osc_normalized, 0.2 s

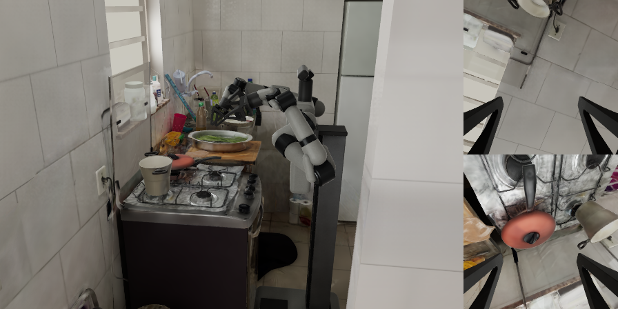R 411 -158 276, 45 28 -85, 6 94 34, 89. L 285 256 452, 93 -5 -37, -10 92 -38, 89. Camera 71 1790 832, 12 -93 -34, -99 -13 0

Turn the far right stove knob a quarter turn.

[-0.075, 0.063, -0.150, -0.064, 0.112, 0.051, -0.98, 0.000, 0.000, 0.000, 0.000, 0.000, 0.000, -0.99]
